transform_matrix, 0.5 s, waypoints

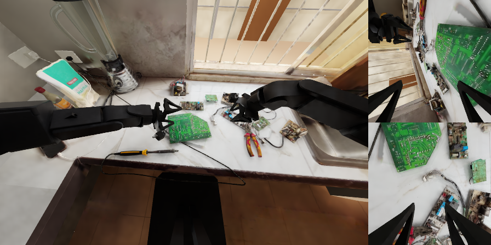R 486 -197 101, 16 38 -91, 98 -14 11, 54. L 473 66 109, 29 -86 -42, -15 39 -91, 98. Base. Camera 218 24 492, 50 0 -87, 1 -100 0
right matrix: 0.085 0.984 0.156 0.486 0.914 -0.139 0.381 -0.197 0.397 0.110 -0.911 0.101; gripper: 0.054
left matrix: -0.945 -0.152 0.288 0.473 -0.326 0.389 -0.862 0.066 0.019 -0.909 -0.417 0.109; gripper: 0.098
base: 0.000 0.000 0.000

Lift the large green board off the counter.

right matrix: -0.181 0.983 0.001 0.452 0.961 0.177 0.214 -0.136 0.210 0.039 -0.977 0.065; gripper: 0.046
left matrix: -0.955 -0.098 0.279 0.428 -0.295 0.362 -0.884 0.091 -0.014 -0.927 -0.375 0.083; gripper: 0.100
base: 0.000 0.000 0.004
